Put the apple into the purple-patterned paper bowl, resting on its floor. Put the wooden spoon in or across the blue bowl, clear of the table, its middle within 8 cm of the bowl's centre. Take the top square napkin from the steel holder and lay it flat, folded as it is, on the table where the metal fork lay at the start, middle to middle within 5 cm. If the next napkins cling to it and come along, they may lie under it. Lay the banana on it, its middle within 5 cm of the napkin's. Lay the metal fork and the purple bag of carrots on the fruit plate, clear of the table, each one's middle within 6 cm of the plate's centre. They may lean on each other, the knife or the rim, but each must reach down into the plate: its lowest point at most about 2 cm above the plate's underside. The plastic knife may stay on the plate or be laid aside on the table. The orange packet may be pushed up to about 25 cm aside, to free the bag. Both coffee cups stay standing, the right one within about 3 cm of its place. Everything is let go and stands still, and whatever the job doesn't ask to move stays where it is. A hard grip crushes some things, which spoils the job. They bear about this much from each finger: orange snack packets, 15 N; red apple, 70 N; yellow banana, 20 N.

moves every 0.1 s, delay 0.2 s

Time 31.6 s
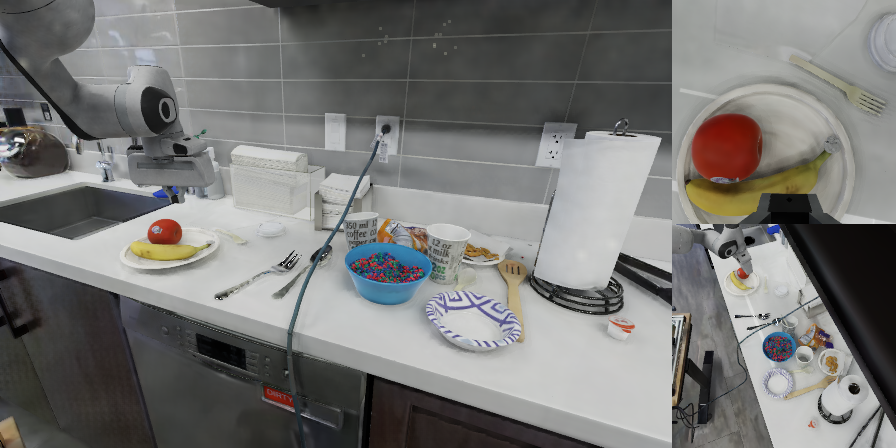C523 R403570443503600503598497483000e406470332

hold
hold
hold
hold
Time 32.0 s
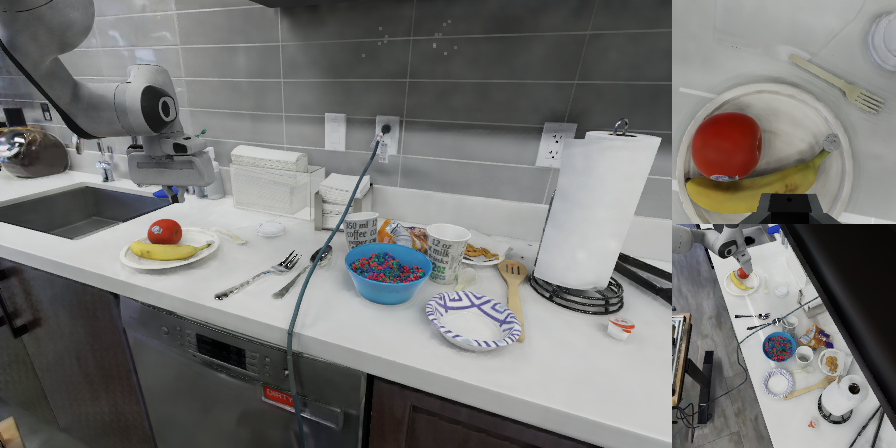C523 R403569442503600502598497483000e406470332

hold
R499501500499500500540
R497502501499500500540
R492504504499500501540
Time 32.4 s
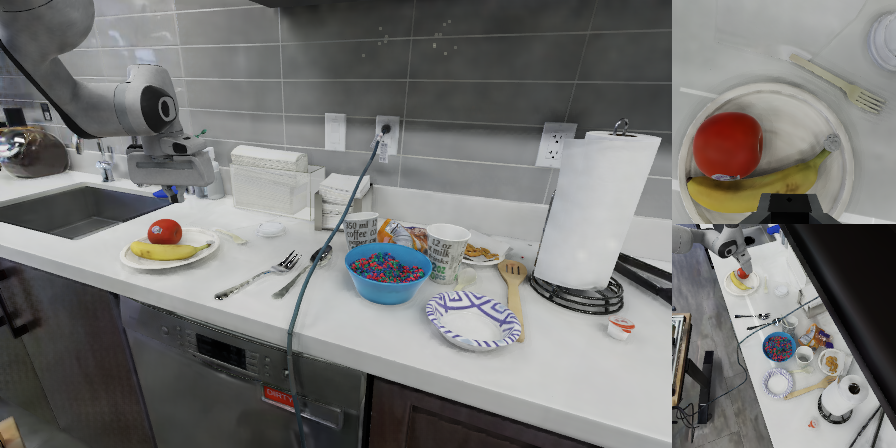C523 R403569442503600502598497483005e406470332

R487505508500500501540
R482508511500501501533
R478510515499501502519
R477512518
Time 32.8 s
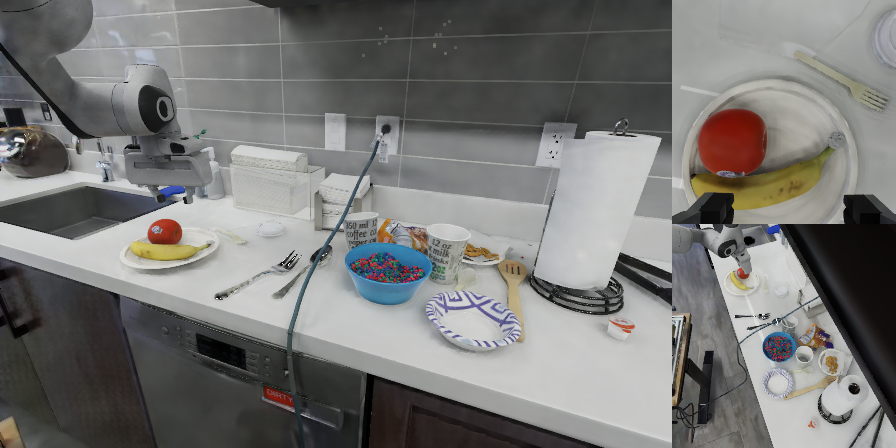C523 R401569442503600501599498483068e406470332

R478514519
R480514519
R486512516
R488510515499501501500
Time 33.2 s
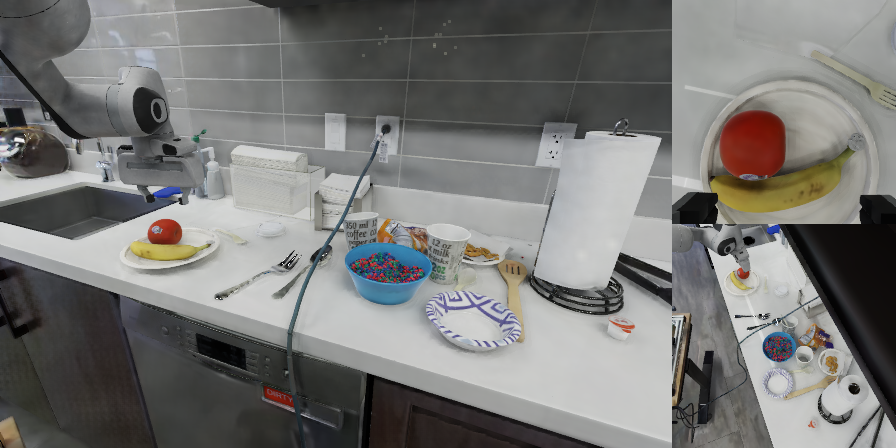C523 R395571444501600501599499483077e405471334

R489509513
R489508513
R488509513
R488509513
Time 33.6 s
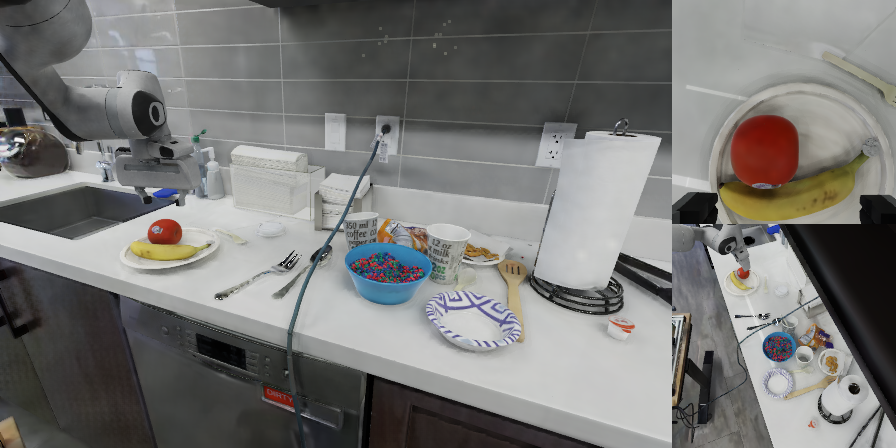C523 R393572445501600500598499483077e404473336

R488509512499501501500
R490508511
R492508510
R494507510
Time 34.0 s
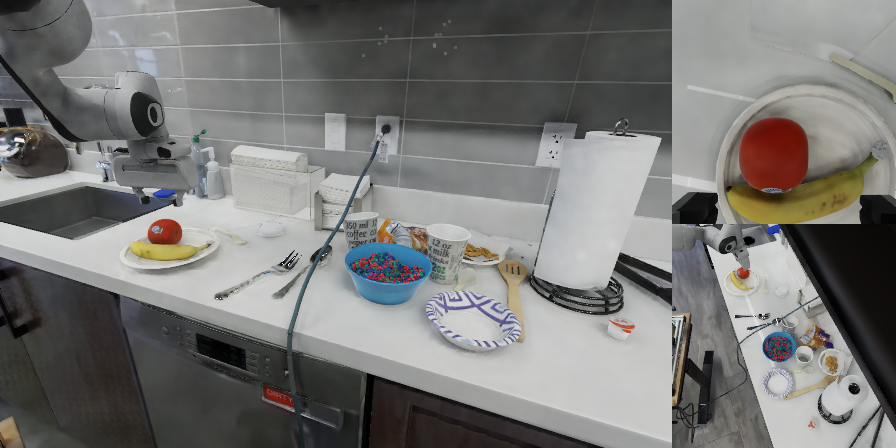C523 R390573447501600500598499482077e404474337

R495507509
R495507508
R495506508
R495506507
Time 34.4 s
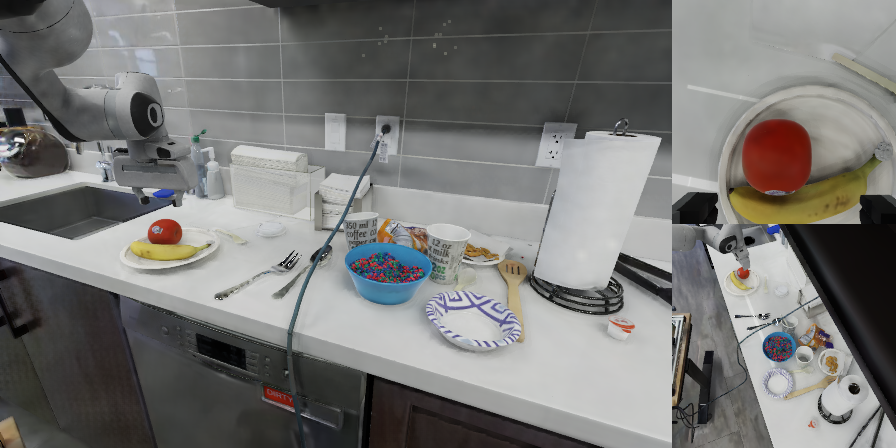C523 R390573447501600500598499482077e404475338

R497505506
R499503503
hold
R501498499
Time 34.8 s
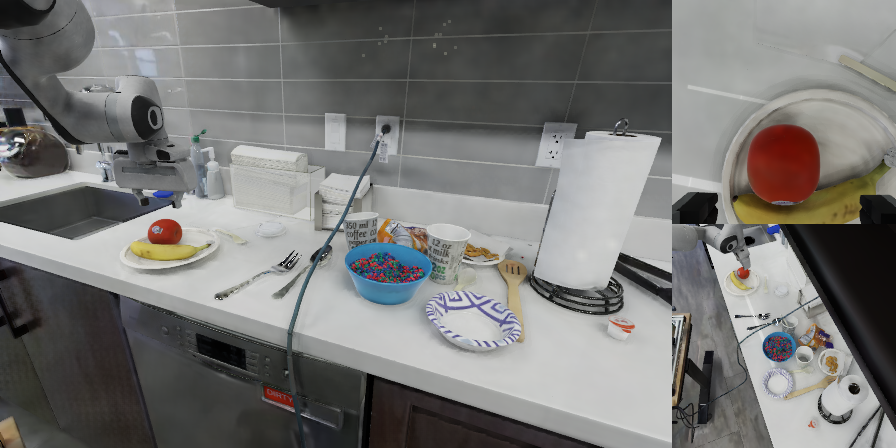C523 R389575449501600500598499482077e403477340

R500497498
R500497498
R500498498
R500498498
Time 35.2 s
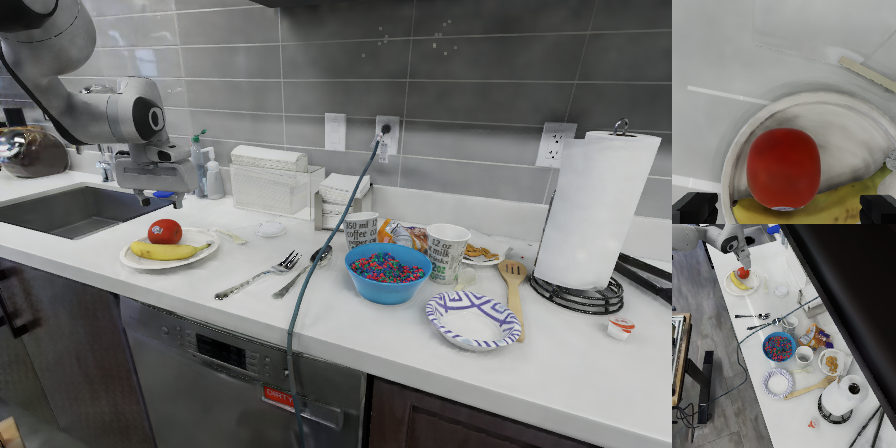C523 R389575450500600500598500481077e403477340

R500498498
R500498498
R500498498
R500498498
R500502497
R500506497
R500515496
R500523496
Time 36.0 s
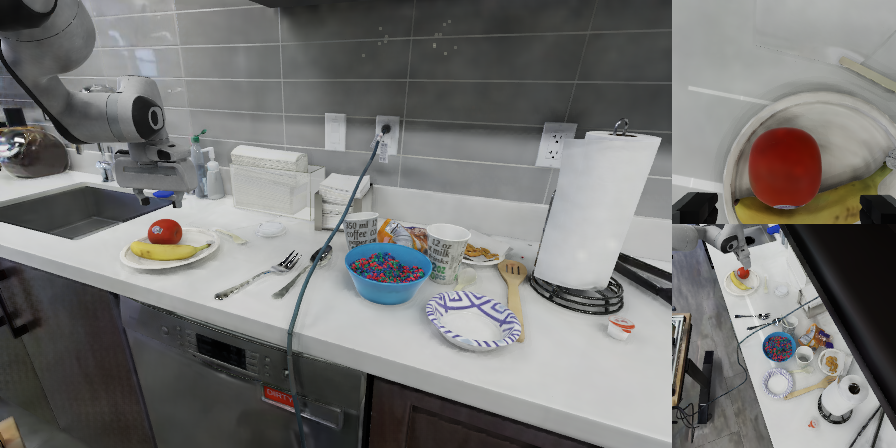C523 R389575449500600499598500481077e403477340

R500532496501500501500
R500537498
R500532500
R500529500
R500525502
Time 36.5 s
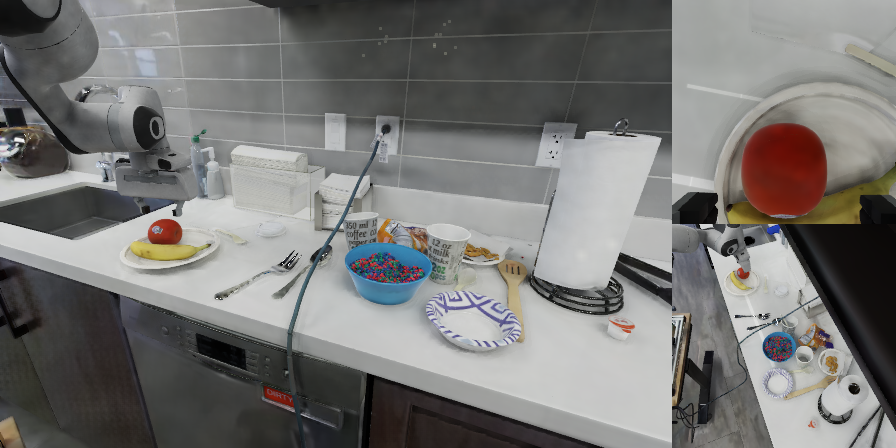C523 R389581448500600499598500481077e403478341

R500522502
R500518502
R500517502
R500517502
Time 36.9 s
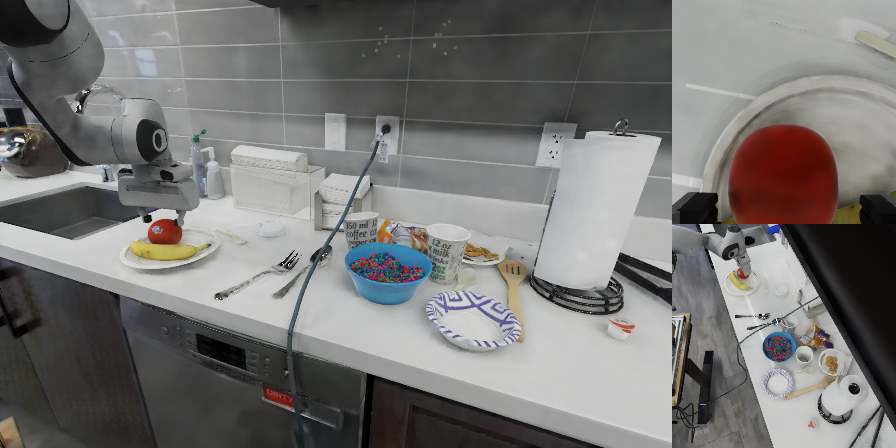C523 R389586448499600499598500481077e403480343

R499517502
R499518501
R499517501
R500517501
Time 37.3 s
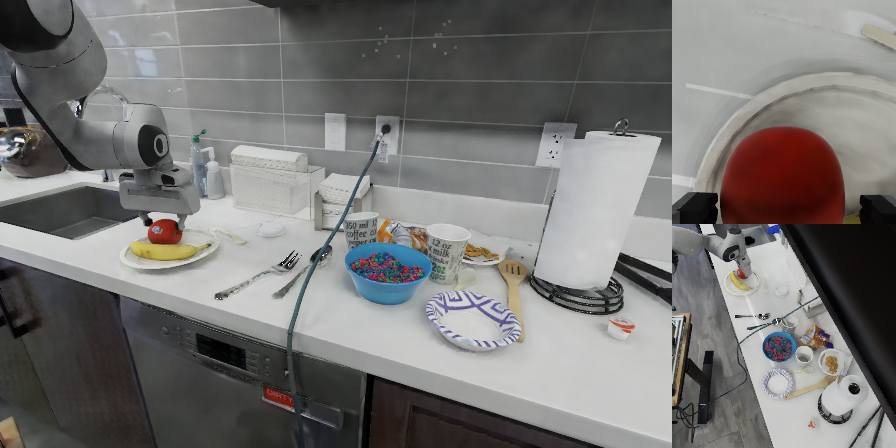C523 R389589448499600499598501481077e403482344

R500514502
R500511502
R500509502502499499493
R499508502502499499493
